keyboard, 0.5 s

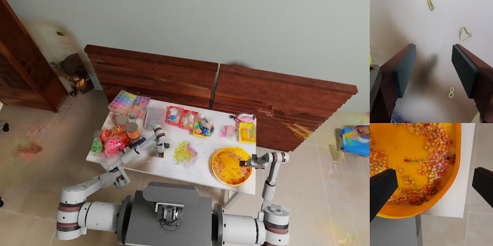R 415 1196 463, 1 97 23, 99 2 -12, 78. L -119 1282 584, 1 100 0, 5 0 -100, 41. Camera 1333, 2 84 54, 100 -3 0

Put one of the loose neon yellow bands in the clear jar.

L> a37 r1 s17
